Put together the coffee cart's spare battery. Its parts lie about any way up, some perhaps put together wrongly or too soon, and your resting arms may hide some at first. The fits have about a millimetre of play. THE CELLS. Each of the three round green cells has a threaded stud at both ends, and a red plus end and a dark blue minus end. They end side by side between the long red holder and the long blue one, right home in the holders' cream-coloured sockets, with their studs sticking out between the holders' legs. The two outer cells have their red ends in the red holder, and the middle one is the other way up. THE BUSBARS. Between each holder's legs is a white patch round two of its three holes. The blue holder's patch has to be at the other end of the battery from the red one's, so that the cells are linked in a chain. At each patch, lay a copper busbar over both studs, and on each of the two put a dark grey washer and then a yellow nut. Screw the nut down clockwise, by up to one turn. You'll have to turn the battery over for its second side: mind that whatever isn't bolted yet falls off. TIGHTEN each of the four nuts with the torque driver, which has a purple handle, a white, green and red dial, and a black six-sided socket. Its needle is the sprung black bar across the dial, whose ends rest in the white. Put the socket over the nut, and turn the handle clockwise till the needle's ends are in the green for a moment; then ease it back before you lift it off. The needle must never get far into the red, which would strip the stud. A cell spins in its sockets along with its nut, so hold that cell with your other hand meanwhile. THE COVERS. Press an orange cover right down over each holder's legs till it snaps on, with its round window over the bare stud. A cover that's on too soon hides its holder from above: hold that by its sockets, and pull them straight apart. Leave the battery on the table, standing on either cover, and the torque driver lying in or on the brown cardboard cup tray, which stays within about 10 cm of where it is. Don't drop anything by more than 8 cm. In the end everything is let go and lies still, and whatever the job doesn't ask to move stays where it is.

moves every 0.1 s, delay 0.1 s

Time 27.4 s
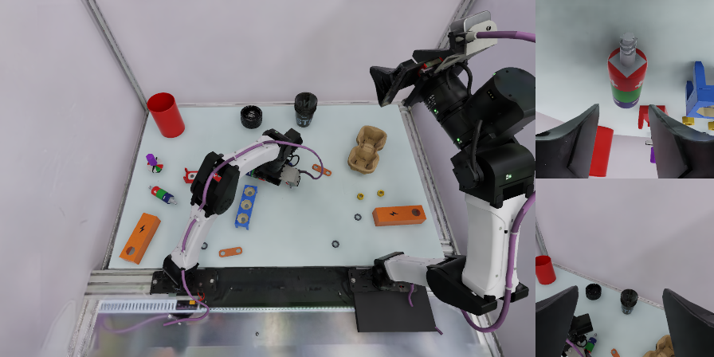C560 R558589366461485591592493539088 L489732394480595523465515408050

L501496501
L500496500
L500496500
L500496500
L500497500
L500497500
L500497500
L500497500
L500497500
L500497500
L500497500
L500498500
hold
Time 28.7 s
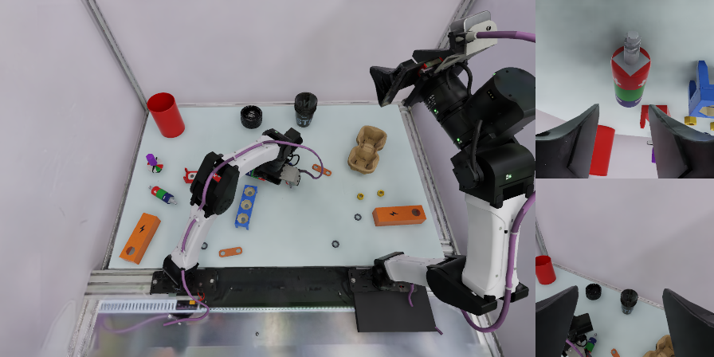C560 R558589366461485591592493539088 L490731395480595524465516408050

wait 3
L500508502500501500500
L499515504501502499500
L499520506502502499500
L499519506502502499500
L501515507503502499500
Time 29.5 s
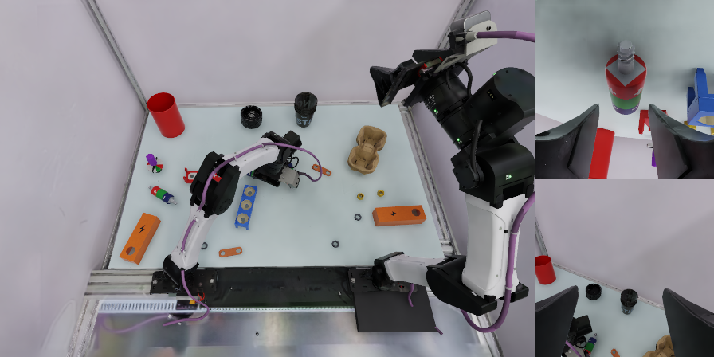C560 R558589366461485591592493539088 L489734394480595524464516408050

L501513506
L499513503501501500500
L498512502500501501500
L497512502
L496514501499501502500
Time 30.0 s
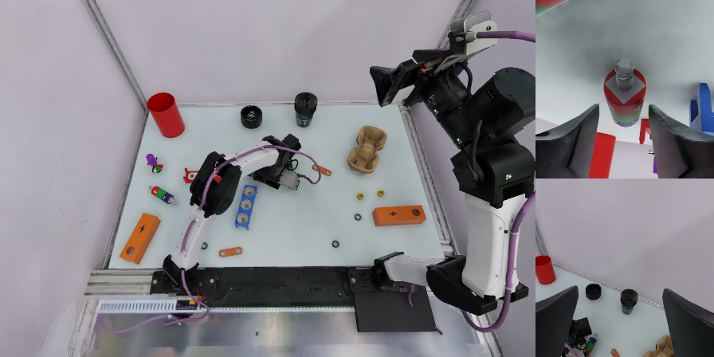C560 R558589366461485591592493539088 L489737395481595526463518409050

L496514500
L497511501
L497510501
L497510501
L497510501
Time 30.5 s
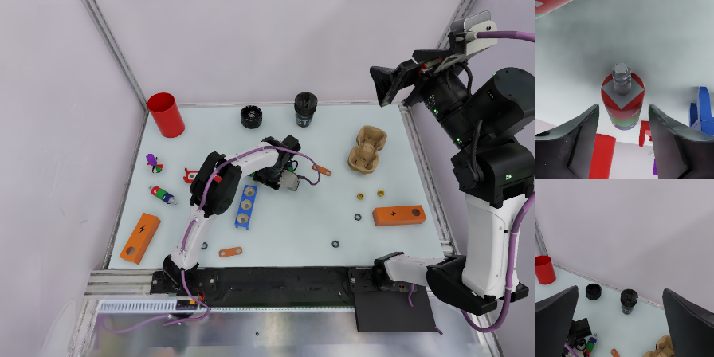C560 R558589366461485591592493539088 L489739395481595526462517409050

L497510501
L497510501
L497509501
L497508500
L497508500
L497505500
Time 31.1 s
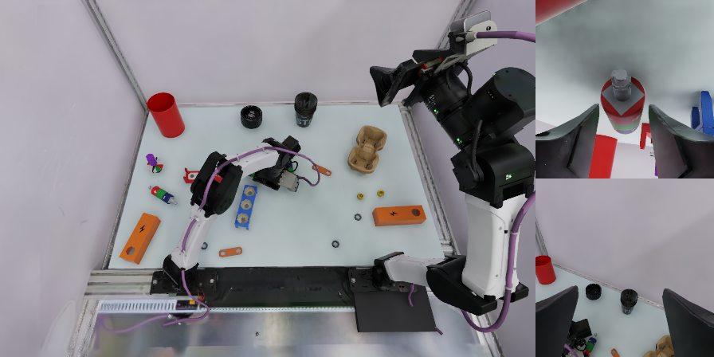C560 R558589366461485591592493539088 L489740395481595526462517409050

L498502500
hold
hold
hold
L499499500500499500472
L500499500500499500472
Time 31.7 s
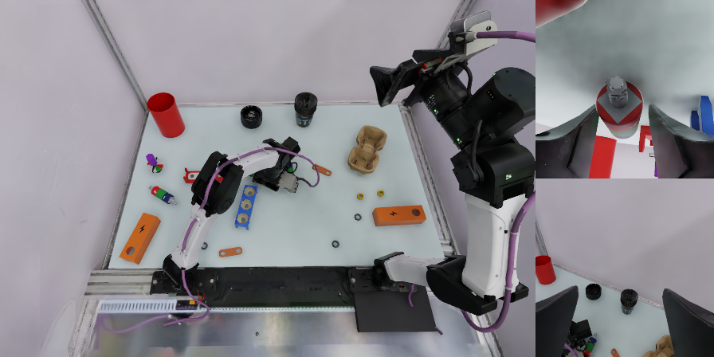C560 R558589366461485591592493539088 L489741395480595525462516409050

L500499500500499500480
L500499500500500500488
L500499500500500500488
L500499500500500500488
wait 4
L499494499499500500490
L498490497498500501490
L498485497
L499480498
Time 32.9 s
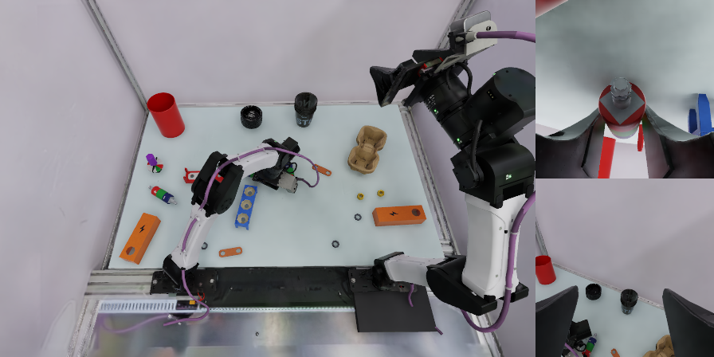C560 R558589366461485591592493539088 L488741394479595524462514409036

L501474501
L502470501
L498463497499500501490
L493457492497500502490
L507441491496500492490
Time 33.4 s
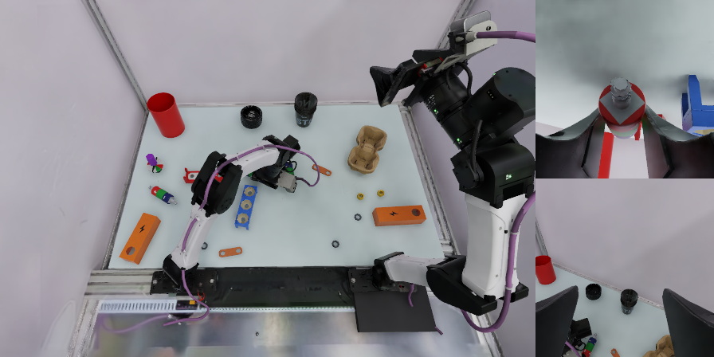C560 R558589366461485591592493539088 L487737393476595520461510408036

L522429491496501481490
L526416479493500463490
L522410465491499449490
L512418451488500441490
L508431446487501437490
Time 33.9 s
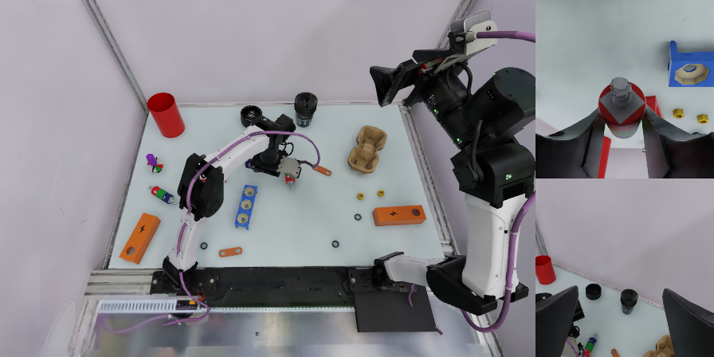C560 R558589366461485591592493539088 L490715388503599514468515407036

L510456444486503436490
L514474444485505436490
L513483442485507436490
L512480444487507435490
L508481448490505438490
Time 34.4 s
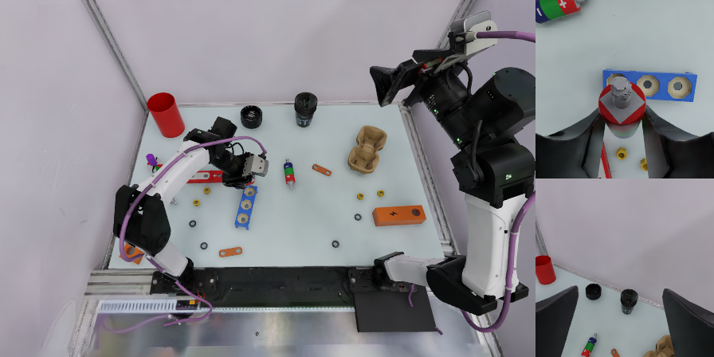C560 R558589366461485591592493539088 L482705367557582501485511402036

L503483451493503442490
L503492465497501454490
L503500478500500465490
L507504489501501475490
L508507492501502482490
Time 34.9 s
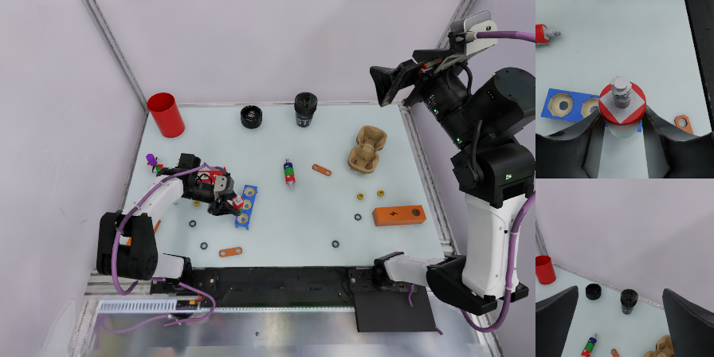C560 R558589366461485591592493539088 L477711348591541497497499400036

L510500496501503486490
L509494498502503488490
L508491500503502490490
L507489499503502491490
L507489498502502491490
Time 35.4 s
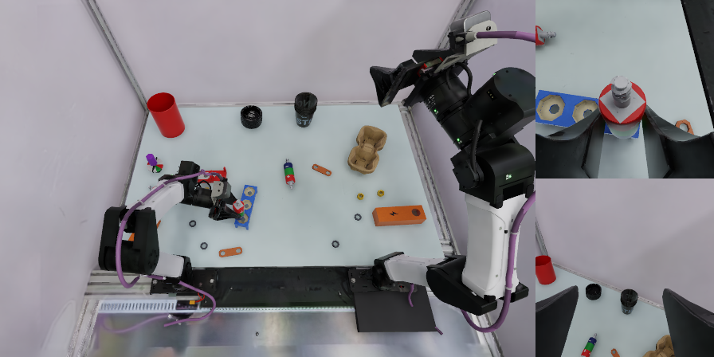C560 R558589366461485591592493539088 L477715347593536496496499400036

L507488498501502491490
L507489498501502491490
L506490498501502493490
L504493498500501495490
L503496498500501497490
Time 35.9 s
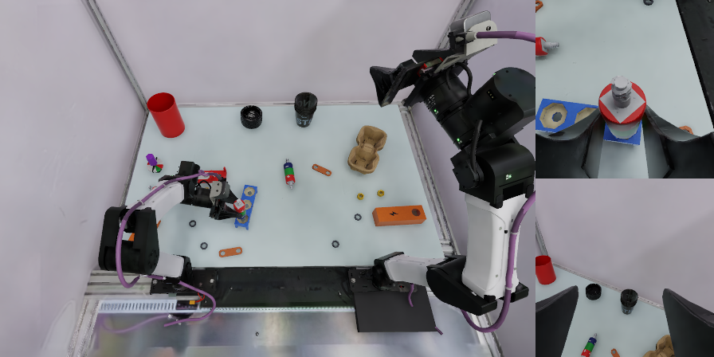C560 R558589366461485591592493539088 L479713347595530496495501400036

L501498499
hold
hold
hold
hold
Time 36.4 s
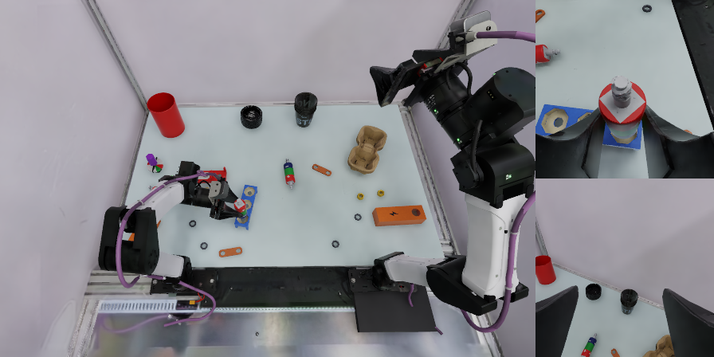C560 R558589366461485591592493539088 L479712347596528495494502400036

L499504500499500499490
L499506500500501497490
L499506501500501497490
L498507501499500497490
L498506501498499497490
